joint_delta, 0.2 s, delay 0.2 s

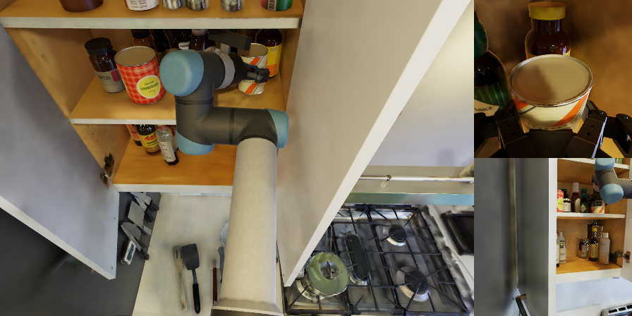R joints -195 -73 66 -144 -115 13, 741 -163 925, 66 -61 -44, -67 -74 0, 69. Camera 143 -26 1305, 62 -10 -78, -16 -99 -1

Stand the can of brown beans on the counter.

R520469540492461517460
